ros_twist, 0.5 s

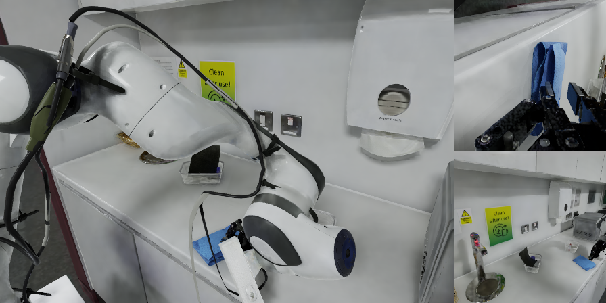R 434 -168 45, 10 83 -55, 8 54 84, 24. Camera 56 -537 539, 66 63 -40, 68 -73 -3

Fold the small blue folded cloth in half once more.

twist: {linear: {x: -0.003, y: -0.022, z: 0.036}, angular: {x: -0.35, y: 0.03, z: 0.00}}
gripper: {position: 0.050}
